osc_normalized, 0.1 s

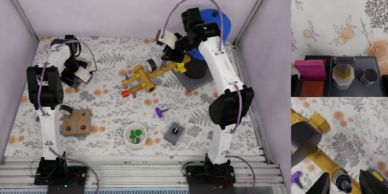R 429 -111 267, 30 52 -80, 94 -30 16, 32. L 461 304 33, 2 3 -100, -90 43 -1, 92. Camera -161 4 956, 49 -4 -87, -1 -100 4

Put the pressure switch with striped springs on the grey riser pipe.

[0.009, 0.004, 0.011, 0.002, -0.010, 0.012, 0.31, -0.002, -0.001, -0.002, 0.000, 0.000, 0.000, -0.99]
